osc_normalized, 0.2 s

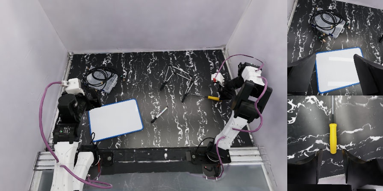R 341 -417 61, 12 49 -86, 97 -25 -1, 45. L 239 294 249, 93 -2 -37, 5 -98 17, 88. Camera -176 30 968, 50 1 -87, -2 -100 -2

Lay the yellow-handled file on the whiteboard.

[0.000, 0.002, 0.000, 0.004, 0.001, 0.001, 0.01, 0.000, 0.000, 0.000, 0.000, 0.000, 0.000, -1.00]
